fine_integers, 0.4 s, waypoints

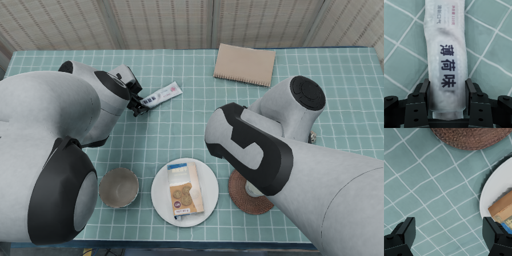R 494 -87 142, 9 28 -96, -88 47 6, 65. L 647 214 25, 27 -36 -89, -80 -60 0, 32. Camera 213 -20 855, 40 6 -92, 9 -100 -3
49377,-8726,14223,-14862,24965,2931,6544,64713,21397,2483,25641,-12897,6069,3189

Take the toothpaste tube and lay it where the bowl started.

53462,-6134,14216,-16423,23604,3465,6563,64584,18824,6204,24686,-14210,5802,29
